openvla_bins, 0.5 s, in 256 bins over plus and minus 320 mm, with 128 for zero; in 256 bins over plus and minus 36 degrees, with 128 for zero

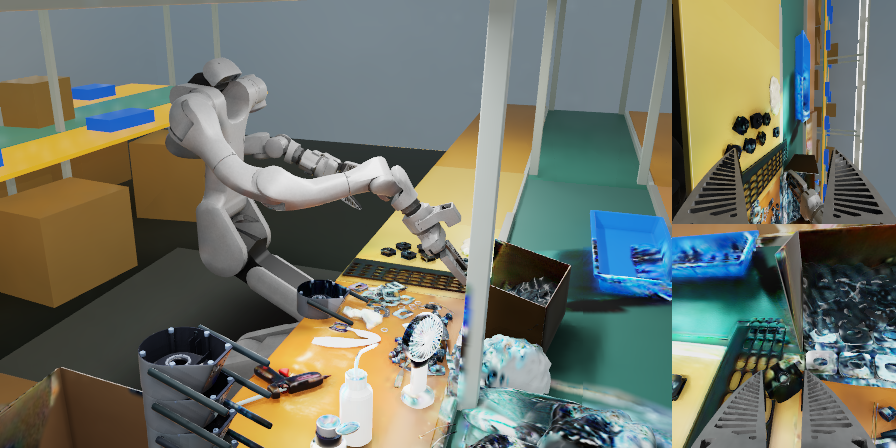R 358 141 1789, 62 75 24, -19 44 -88, 50. L 100 -110 2110, 87 46 -16, 35 -82 -45, 119. Camera 813, 0 -94 -34

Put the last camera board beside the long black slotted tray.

128 123 137 128 129 129 83 128 128 128 128 128 128 252
